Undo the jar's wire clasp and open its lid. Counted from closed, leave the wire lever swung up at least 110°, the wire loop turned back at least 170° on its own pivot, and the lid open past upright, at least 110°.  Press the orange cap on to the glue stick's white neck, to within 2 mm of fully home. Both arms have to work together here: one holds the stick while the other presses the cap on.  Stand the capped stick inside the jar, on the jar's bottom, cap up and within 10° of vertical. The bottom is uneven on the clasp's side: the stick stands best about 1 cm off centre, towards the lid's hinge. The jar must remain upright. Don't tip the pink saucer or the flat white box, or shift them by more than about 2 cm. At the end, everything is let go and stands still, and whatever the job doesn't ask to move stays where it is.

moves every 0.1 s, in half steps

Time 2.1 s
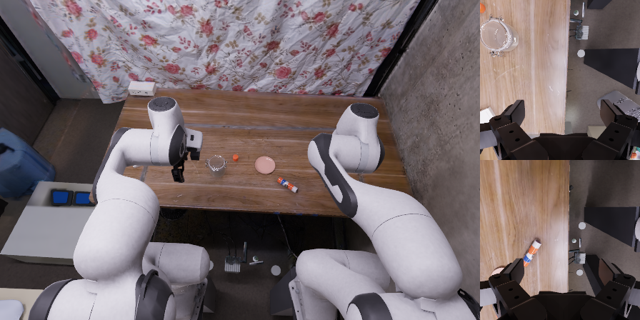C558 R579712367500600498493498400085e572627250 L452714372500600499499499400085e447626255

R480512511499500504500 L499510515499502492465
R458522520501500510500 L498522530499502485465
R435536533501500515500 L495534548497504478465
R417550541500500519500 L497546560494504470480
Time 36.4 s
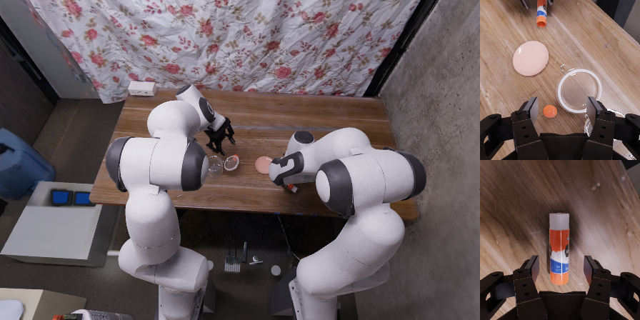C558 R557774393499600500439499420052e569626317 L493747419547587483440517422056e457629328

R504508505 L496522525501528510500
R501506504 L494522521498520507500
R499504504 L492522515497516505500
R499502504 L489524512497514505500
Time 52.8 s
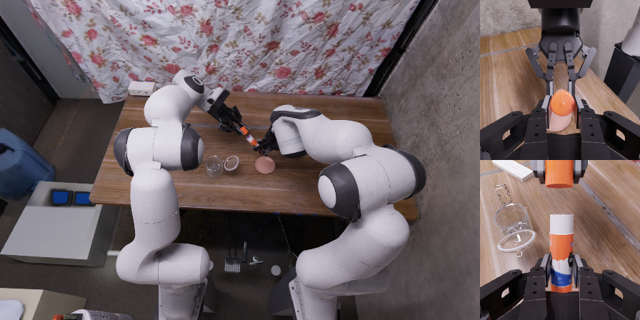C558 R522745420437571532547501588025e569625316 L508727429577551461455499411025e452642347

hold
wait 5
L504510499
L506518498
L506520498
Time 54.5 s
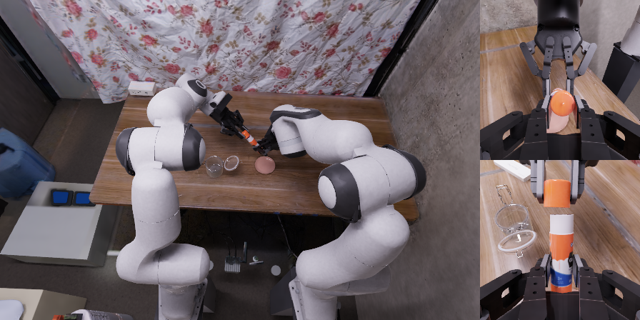C558 R522745420437571532546500589025e569625316 L510731427576551460454497411025e453642347

L506516506
L506514506
L505512509
L505512509
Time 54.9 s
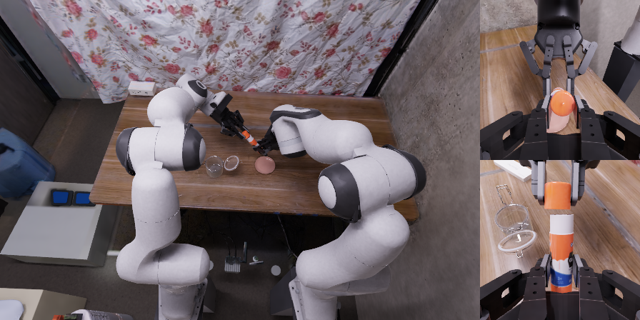C558 R522745420437571532546500589025e569625316 L510732427576551460454498411025e453642347

L506512506
L506508504
L505504503
L503502501
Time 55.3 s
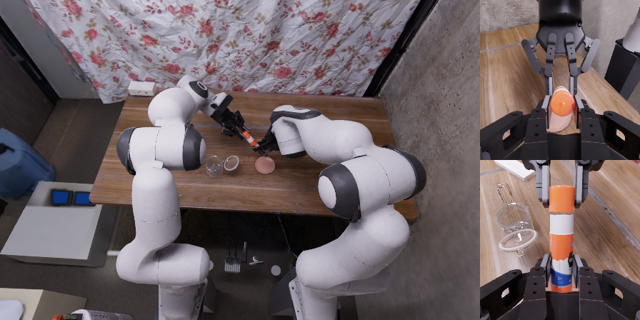C558 R522745420437571532546500589025e569625316 L510733427576552460454499411025e453643347

hold
hold
hold
hold
hold
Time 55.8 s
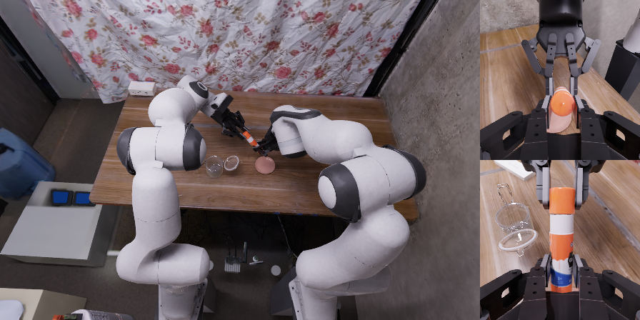C558 R522745420437571532546500589025e569625316 L511733427576551460454499411025e453643348

hold
hold
hold
hold
hold
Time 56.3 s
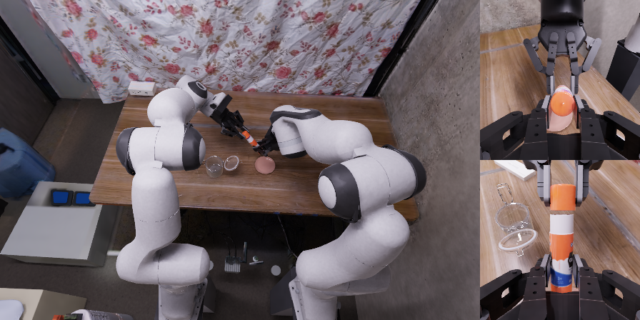C558 R522745420437571532546500589025e569625316 L510733428577551461455500410025e452643348

L505500496
L505498496
L505500496
L505500496
hold
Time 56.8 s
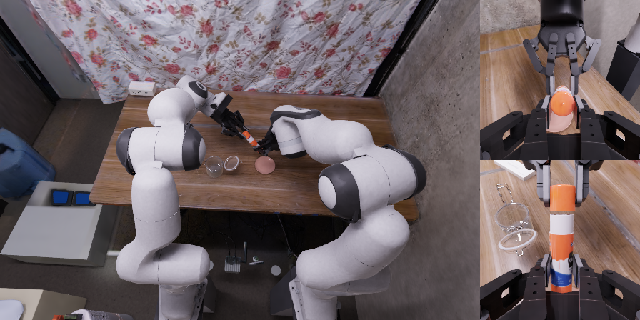C558 R523745420437571532546500589025e569625316 L510733428577551461455500411025e453643348

hold
hold
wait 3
R496498501
R494496502 L499504498
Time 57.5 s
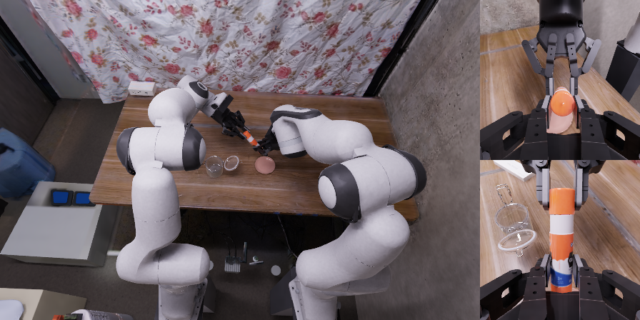C558 R522744420437571532546500589025e569625315 L511733427577551461455500411025e453643348

R492494503 L501508497
R492494503 L503510497
R492494503 L505514496
R487490506 L509518495
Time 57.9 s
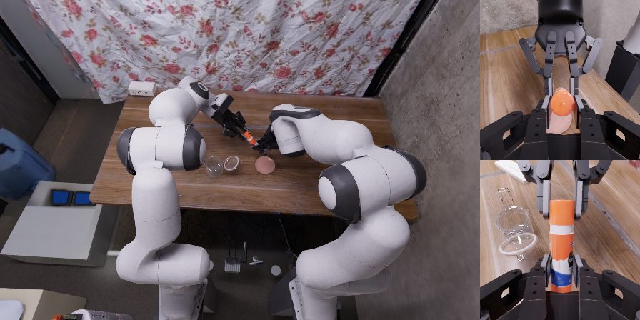C558 R521743421437570532545499589025e569625315 L512733427577551460454499411025e453643348

R482484510 L513522494
R473472515 L520530491
R463460521496504501490 L528538489
R451450525495508504490 L535544486
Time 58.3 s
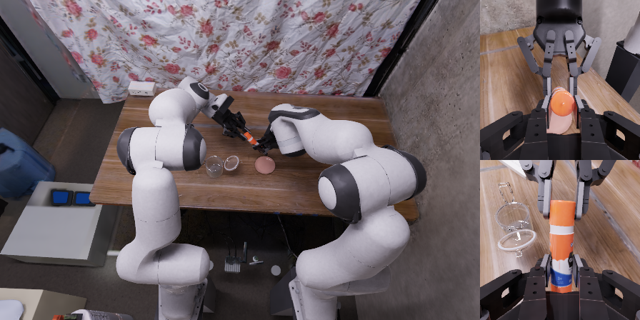C558 R522743421438572531542496591025e569625315 L512733427577550461455500411025e453643348

R438440529494510506490 L542552480
R429432528491512511490 L545558476
R420426531490514514490 L548562473
R417426530491514516490 L545560472
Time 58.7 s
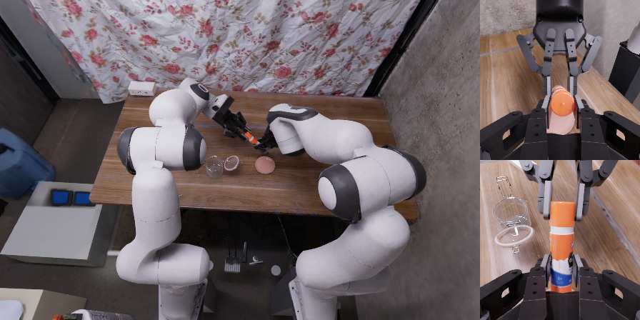C558 R523743422441574531540494591025e569625315 L513734427578550462456501410025e453643347

R417426528491514518490 L544560473
R415426529491514518490 L543558471
R417428528491514518490 L543558471
R432444519491514518490 L532544476
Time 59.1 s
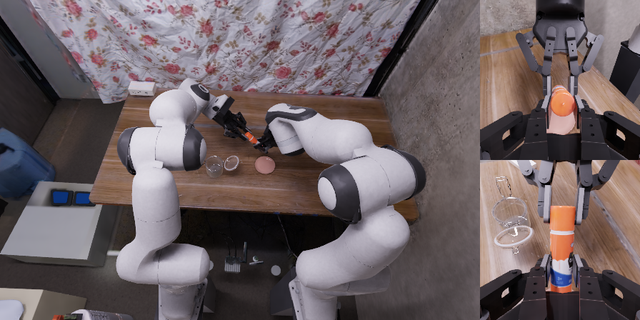C558 R523743422441575531540494591025e569625315 L513734427578550462456501410025e453643347

R443456513492514520490 L523536480
R449462511492514520490 L520530483
R456470507492514520490 L514524485
R461476505491514518490 L508520487
R466480501491512518490 L505516490
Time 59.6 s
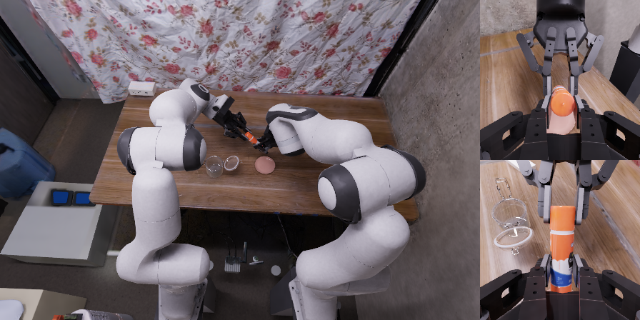C558 R523743422441574532541494591025e569625315 L513734427578550463456501410025e453643347

R470484499491512516490 L503514491
R474490498491512516490 L499510492
R476490498492510515490 L499510492
R482494496492510515490 L498506494
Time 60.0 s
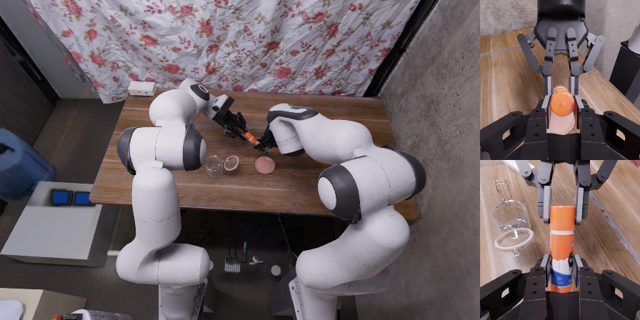C558 R522743422440573532542495590025e569625315 L513734427578550462456501410025e453643347

R485498494492510513490 L494502496
R489502493493508511490 L492500496
R490502495493508511490 L495500497
R490500495493508511490 L495500497
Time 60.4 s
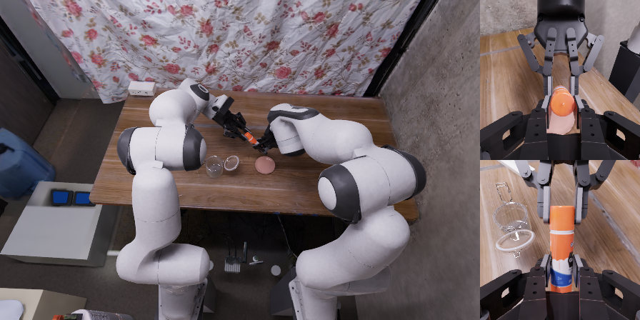C558 R522743422439572532543496590025e569625315 L513734427578550462456501410025e453643347

R490500495494508508490 L495500497
R491500497494508508490 L495500497
R491500497494508508490 L495500497
R491500497494508508490 L496500499
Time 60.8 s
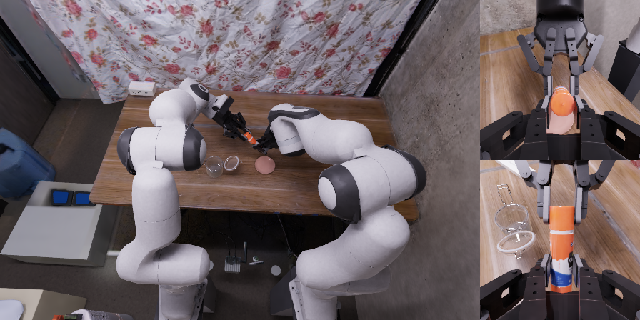C558 R522743421438572532544497590025e569625315 L512734427577550461455500411025e453643347

R493500498496506506490
R496502499495506504490
R497502499497504503490
hold
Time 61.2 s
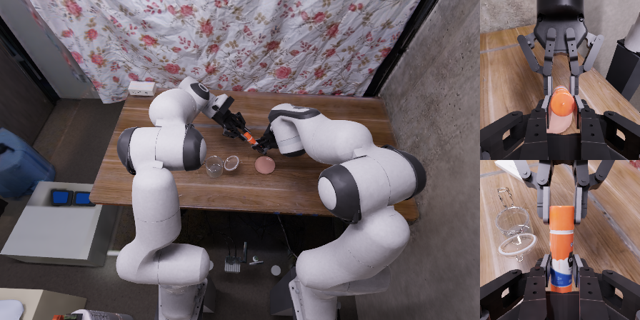C558 R521743421437571532545499589025e569625315 L512734427576551461455499411025e453643347

hold
hold
hold
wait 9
R500500500498502501540
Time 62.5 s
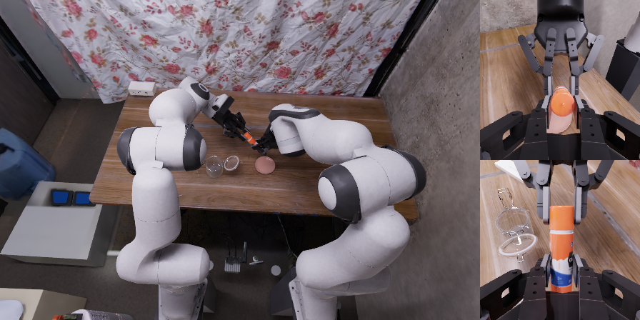C558 R521743421437571532545499589025e569625315 L512734426576551461455499411025e453643348

R501500502498502501540
R515482493498502501540
R533466485497502499536
R555450475499502496523 L487486494504500505490
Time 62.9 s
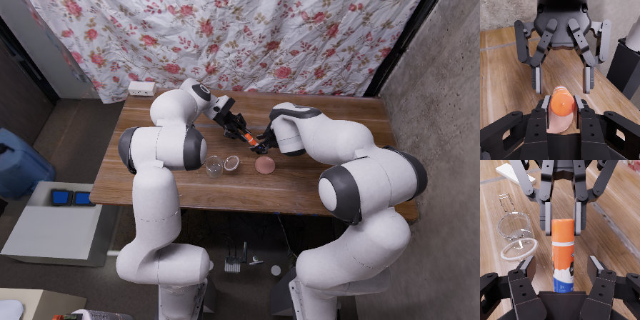C558 R521740421436569533546501589064e569624313 L513736427576552461455499411025e453643348

R574438464499500496511 L474474492508500512490
R581440453498500494500 L468468487510500516490
R587446445497500492500 L457456479514500523490
R590452442497498492500 L447448469516498528490
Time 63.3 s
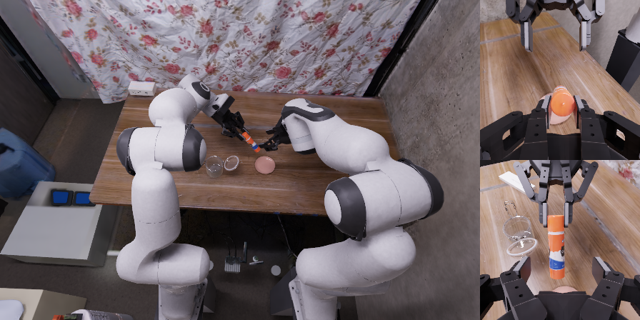C558 R530730419435568534546500589070e570621303 L509735428572559463454500411025e453641345

R586462441497498491500 L445448464517498530490
R585468444495498491500 L438446453518498536490
R583472447495500491500 L430446448520498542490
R563486455496500493500 L421454442524498545490
